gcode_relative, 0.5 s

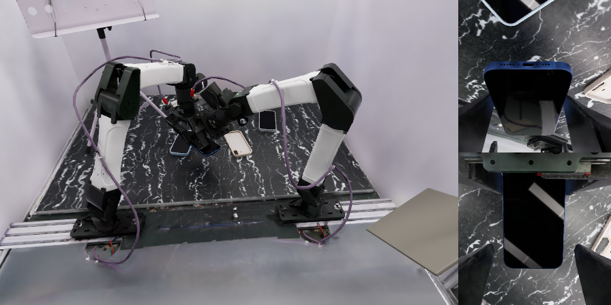R 240 -2 126, 53 45 -72, 65 -76 0, 85. L 294 44 95, -1 0 -100, 64 -77 -1, 72. Camera -503 -10 719, 75 -6 -66, -9 -100 0

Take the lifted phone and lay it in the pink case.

T1 G91 G1 X3.4 Y4.0 Z-9.0 A0.8 B0.0 C0.3 S85.2
T2 G91 G1 X0.0 Y0.0 Z0.0 A0.0 B0.0 C0.0 S54.6
